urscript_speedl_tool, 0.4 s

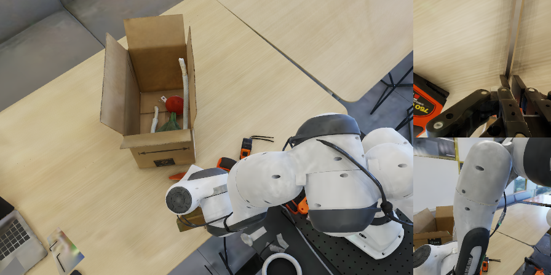R -55 1200 400, 8 92 37, -96 18 -23, 8. Camera 1228, -1 89 45, 100 1 0

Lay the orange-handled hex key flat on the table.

speedl(in_tool([0.000, 0.003, 0.001, 0.00, 0.00, 0.00]), a=5)
rq_move(255)
